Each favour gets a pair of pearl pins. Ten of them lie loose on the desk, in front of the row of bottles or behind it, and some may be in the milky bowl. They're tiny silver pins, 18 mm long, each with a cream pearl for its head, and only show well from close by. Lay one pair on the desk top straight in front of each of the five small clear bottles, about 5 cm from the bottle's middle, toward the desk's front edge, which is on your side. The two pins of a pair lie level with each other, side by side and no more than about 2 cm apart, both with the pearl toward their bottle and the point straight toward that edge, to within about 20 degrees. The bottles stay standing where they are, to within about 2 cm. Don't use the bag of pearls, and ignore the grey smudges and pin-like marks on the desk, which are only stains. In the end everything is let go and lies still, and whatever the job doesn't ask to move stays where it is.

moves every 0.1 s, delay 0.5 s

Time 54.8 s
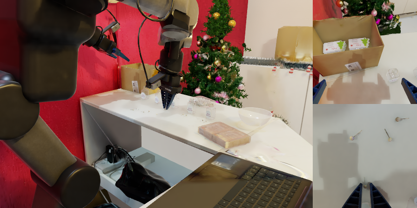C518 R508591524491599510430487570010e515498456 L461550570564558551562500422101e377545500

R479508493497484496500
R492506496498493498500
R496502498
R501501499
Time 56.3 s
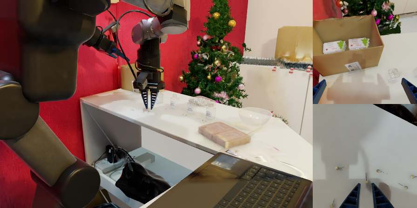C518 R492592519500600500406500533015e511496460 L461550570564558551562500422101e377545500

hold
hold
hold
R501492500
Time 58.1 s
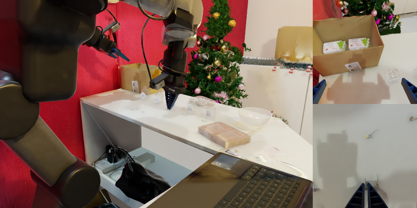C518 R512593521491599509429487570004e517498453 L461550570564558551562500422101e377545500

hold
R499500501501500500514
R499500501501500500507
hold
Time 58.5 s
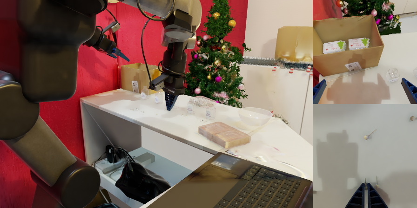C518 R511594521491599509429487570004e516499453 L461550570564558551562500422101e377545500

hold
hold
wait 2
R500492500
R501485499
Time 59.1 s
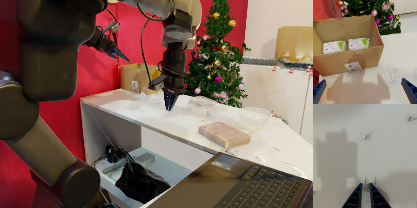C518 R511593522491599510429486569010e517498453 L461550570564558551562500422101e377545500

R501483500499506500500
R499486499497512500500
R490492492495525499506
R483497486494536498506
R475500477493539497500
R472499474493539496500
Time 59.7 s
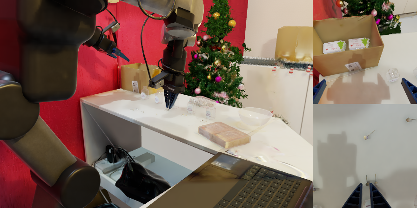C518 R512590521491599509432487572010e518497452 L461550570564558551562500422101e377545500

R478503479495528497500
R485506486498517498500
R493505493499507499500
R497502497
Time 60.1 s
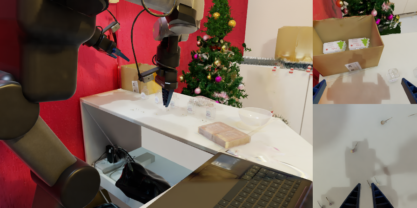C518 R506588516496600504474495596015e518495452 L461550570564558551562500422101e377545500

hold
hold
hold
R500506500
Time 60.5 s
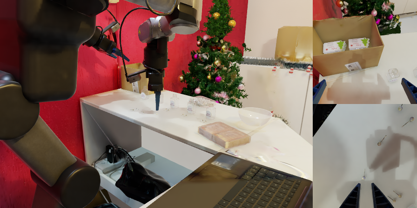C518 R499589510500600500503500600015e518496452 L461550570564558551562500422101e377545500

R501512500500501500500
R500513499
R500510499
R499506499500500500495
R499504499500500500495
R499502499500500500487
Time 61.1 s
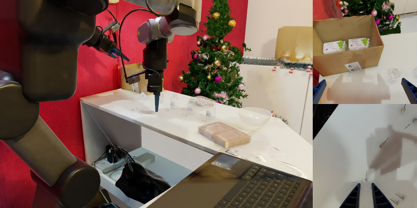C518 R499592510500600500504500600015e518497452 L461550570564558551562500422101e377545500

R499501500500500500490
hold
hold
hold
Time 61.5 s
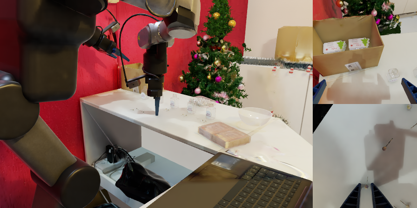C518 R499594509500600500504500600007e517498452 L461550570564558551562500422101e377545500

R499492500
R499484501
R498481515502493501498e501485507
R496484527505487502498e496487511
R492491546509477502498
R488496559511469502498
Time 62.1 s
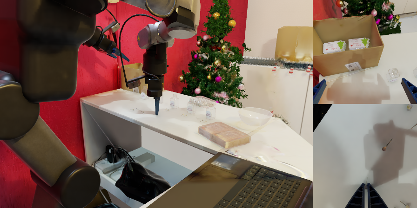C518 R499593509500600499504501600004e517497453 L461550570564558551562500422101e377545500

R486497560512467501498
R489497553513467500498
R493499534514468499498
R496500518514469498498
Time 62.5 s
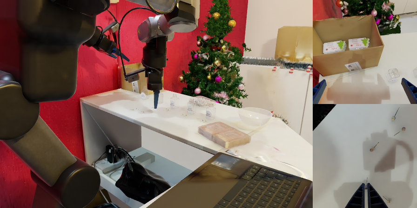C518 R498588519498600505483494598004e515495456 L461550570564558551562500422101e377545500

R500508505510476498498
R500513501508484498498e504516488
R500513500504492499498e500515492
R499511499
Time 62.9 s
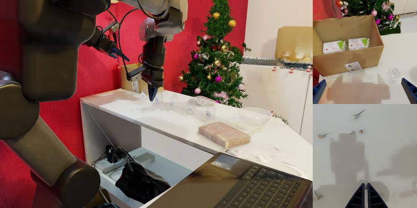C518 R493588540490597523433477570004e509498461 L461550570564558551562500422101e377545500

R499504501
hold
hold
hold
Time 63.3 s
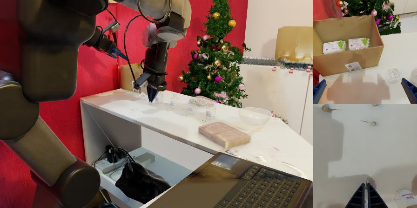C518 R493592540488595529419474553004e510501459 L461550570564558551562500422101e377545500

hold
hold
hold
hold
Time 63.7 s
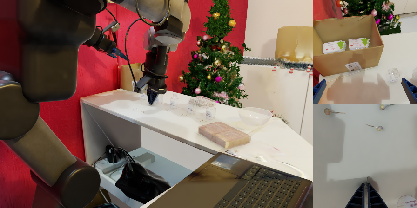C518 R493593541487595529420473553004e510503458 L461550570564558551562500422101e377545500

hold
R500500500500500500514
R500500500500500500507
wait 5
R501493499
R502485498
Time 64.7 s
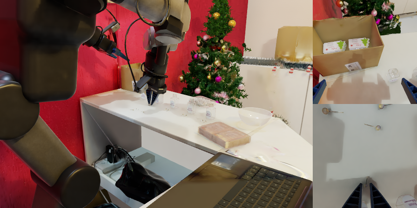C518 R493593541487595529420473553010e510502458 L461550570564558551562500422101e377545500

R502485498500494498500
R500489498500489496500
R494494493500477492506
R489498487500466489506
R482501480499459488500
R478501475499455487500
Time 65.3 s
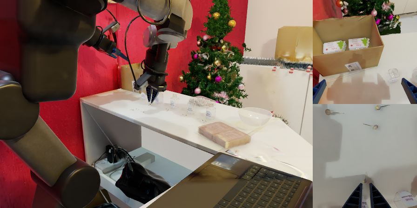C518 R493589540487595529418473550009e512500458 L461550570564558551562500422101e377545500

R478500475499457488500e501499499
R480500477499460490500e500500500
R484503484499473494500
R491507489499483496500
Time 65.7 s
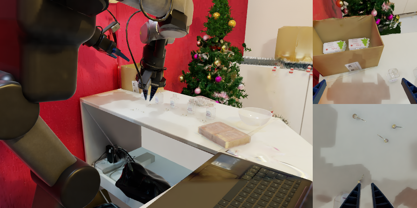C518 R488588535488597523401486508015e512498458 L461550570564558551562500422101e377545500

R497506495499492498500
R499503498
hold
hold
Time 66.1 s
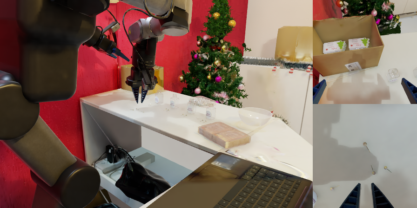C518 R479588527491598517411500454015e513497458 L461550570564558551562500422101e377545500

hold
hold
hold
hold
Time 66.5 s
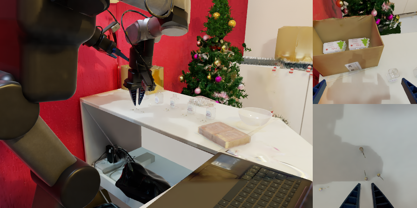C518 R479589526491598516413500450015e512498459 L461550570564558551562500422101e377545500

hold
R500505500
R499511501
R499512501
R499511500
R500507500500500500495
R499505498500500500495
R500502499500500500488
R499501499500500500491
hold
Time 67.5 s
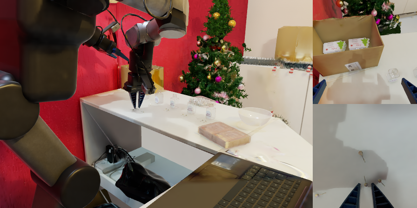C518 R479593526491598515414500450015e511499459 L461550570564558551562500422101e377545500

hold
hold
R503493502500505501498
R505484504500511503498
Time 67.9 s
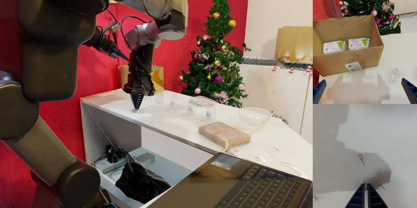C518 R478594526491598515414500450004e511500459 L461550570564558551562500422101e377545500

R511481510501524507498
R516484514502534509498
R521492515501540512498
R522497516500543514498
R524499516499544516498e501517488
R522499516499544516498e500517489
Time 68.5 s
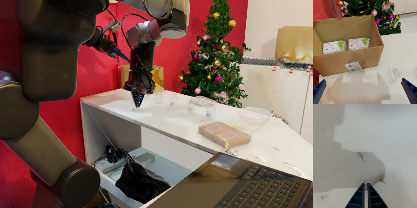C518 R480590528490598517406496467004e512499458 L461550570564558551562500422101e377545500

R517501512498543517498
R512501510498540517498
R508506506498530514498
R505512503499521510498
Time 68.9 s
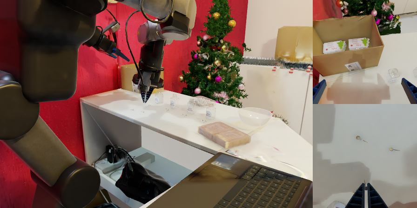C518 R489588534484596525406478526004e514501454 L461550570564558551562500422101e377545500

R501513501499511505498
R500511500500504502498
R500505502
hold
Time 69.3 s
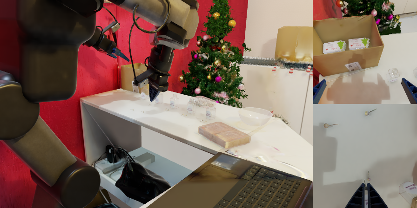C518 R495589537479592532441462571004e514506451 L461550570564558551562500422101e377545500

hold
R500498501
R500498501
hold
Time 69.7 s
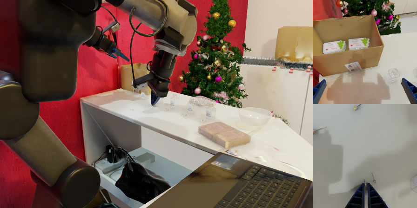C518 R495594537478592534450460577004e513509450 L461550570564558551562500422101e377545500

hold
hold
hold
hold
hold
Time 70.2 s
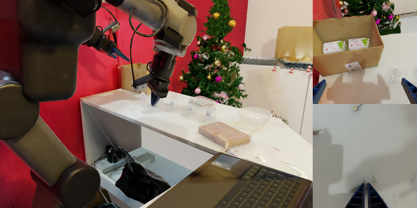C518 R495593538478591534450460577004e513509450 L461550570564558551562500422101e377545500

R500500500500500500514
R500500500500500500507
hold
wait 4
R500494499
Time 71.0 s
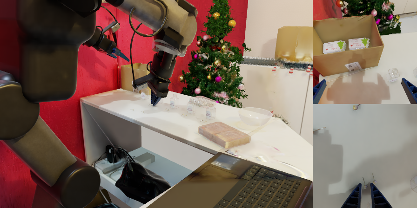C518 R495593538478591534450459577010e513509450 L461550570564558551562500422101e377545500

R501487497
R495488493496508502500
R488493490492515503500
R476497483486524505506
R481499486490518503506
R474499484488521503500
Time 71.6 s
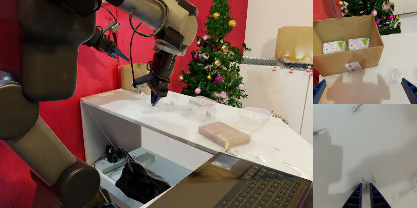C518 R495591537478591534451459577010e513508450 L461550570564558551562500422101e377545500

R471501477483532504500
R463500476483534504500
R474500483488524502500
R483500490493514500500
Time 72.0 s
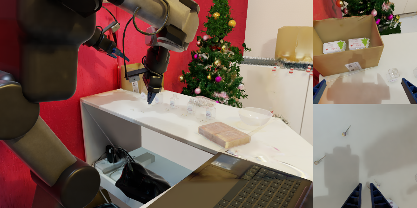C518 R488589532481594527477469592014e513507450 L461550570564558551562500422101e377545500

R493500495497506500500
R497500498
hold
hold
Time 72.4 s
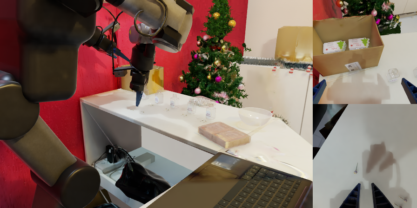C518 R477589523485598513525492596015e510508454 L461550570564558551562500422101e377545500

hold
R499506499500497500500
R498511500500495499500
R498513499499497499500
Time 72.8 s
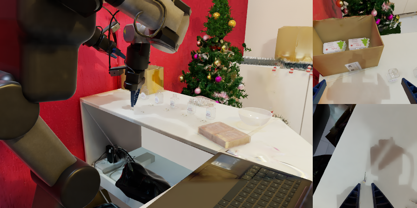C518 R476589522485598512528493596015e509509455 L461550570564558551562500422101e377545500

R498510500
R499507499500500500495e501496502
R499505498500500500495e503494502
R502502498500499499487
R502501499500499500490
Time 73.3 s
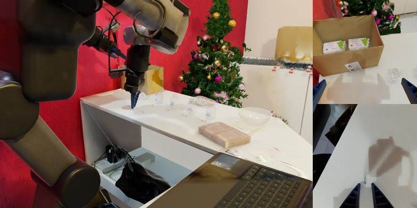C518 R475592523485598511524493597015e508509455 L461550570564558551562500422101e377545500

hold
hold
hold
R501492500
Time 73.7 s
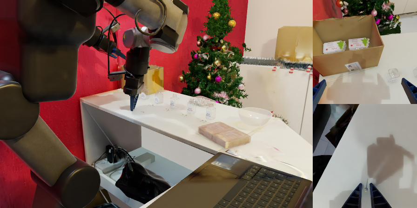C518 R475594522485598511524493597004e508509456 L461550570564558551562500422101e377545500

R501484500
R499482504503495500498
R499485507505490500498
R500492520510480500498
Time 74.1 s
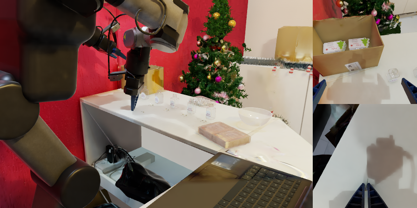C518 R475594522485598511524493597004e509508456 L461550570564558551562500422101e377545500

R500495533516471501498
R502498550519466499498
R502499563521464498498
R501498561523464496498
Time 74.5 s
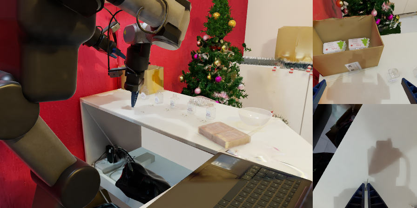C518 R475589523484598512517491598004e510506456 L461550570564558551562500422101e377545500

R502498556525463494498
R502499538526464492498
R501499525527464491498e496513494
R501507510521474493498
